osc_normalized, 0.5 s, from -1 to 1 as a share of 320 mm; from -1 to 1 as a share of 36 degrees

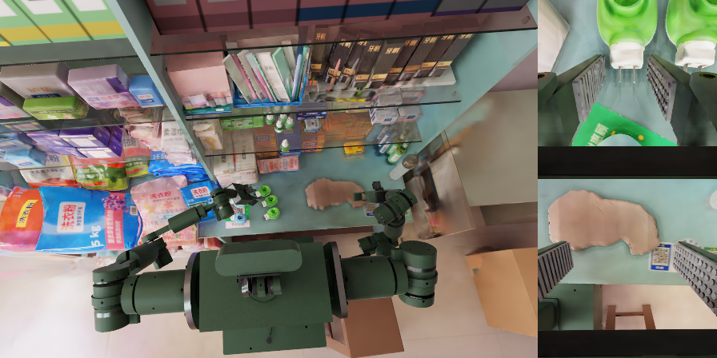R 317 -432 266, 31 1 -95, 3 -100 0, 85. L 422 39 22, 21 -41 -89, -89 -45 0, 39. Camera 10 -24 1397, 34 -1 -94, -7 -100 -2

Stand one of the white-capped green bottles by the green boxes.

[0.000, 0.000, 0.000, 0.000, 0.000, 0.000, -1.00, -0.063, 0.122, 0.210, 0.037, 0.027, 0.256, 0.03]
